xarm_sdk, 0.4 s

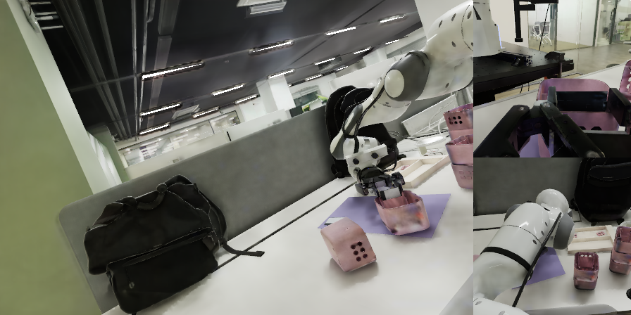R 444 27 97, -84 54 0, 54 84 -1, 53. Camera -83 600 399, 95 -30 -7, -31 -88 -36
arm.set_servo_cartesian([444.3, 26.5, 97.0, -113.5, -89.7, 80.7])
arm.set_gripper_position(543)

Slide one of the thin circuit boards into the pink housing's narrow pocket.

arm.set_gripper_position(655)
